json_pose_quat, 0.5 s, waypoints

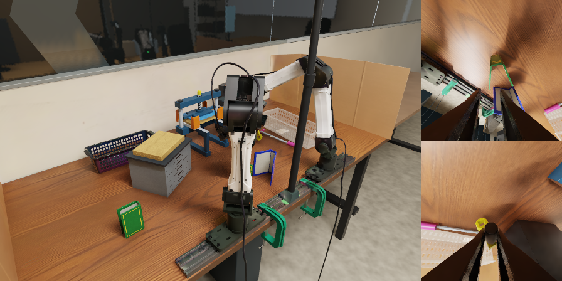R 360 -203 80, 22 -26 -94, 89 45 8, 18. L 164 61 150, 0 0 -100, 70 -72 0, 33. Camera -414 679 646, 69 -55 -47, -62 -78 -1
{"right": {"position": [0.360, -0.203, 0.080], "rotation": [0.163, 0.520, 0.837, -0.052], "gripper": 0.018}, "left": {"position": [0.164, 0.061, 0.150], "rotation": [0.002, 0.926, 0.377, -0.003], "gripper": 0.033}}

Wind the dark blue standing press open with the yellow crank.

{"right": {"position": [0.357, -0.174, 0.150], "rotation": [0.155, 0.671, 0.716, 0.116], "gripper": 0.000}, "left": {"rotation": [0.001, 0.926, 0.377, -0.003], "gripper": 0.032}}
